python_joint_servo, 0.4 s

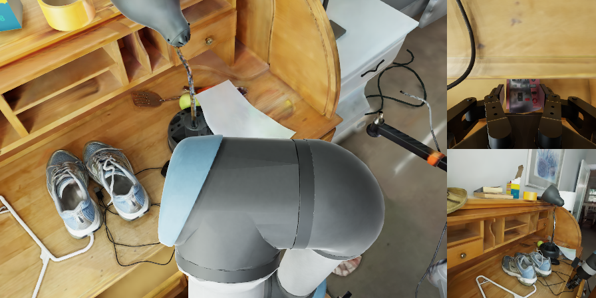R joints -220 -45 134 -196 -76 -38, 490 -155 69, 38 1 -93, 0 -100 -1, 46. Camera 176 31 1015, 44 -34 -83, -61 -79 0
arm.servo_j([-3.837, -0.792, 2.336, -3.417, -1.324, -0.658])
arm.gripper.move(0.046)

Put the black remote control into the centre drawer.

arm.servo_j([-3.832, -0.788, 2.334, -3.420, -1.329, -0.654])
arm.gripper.move(0.058)
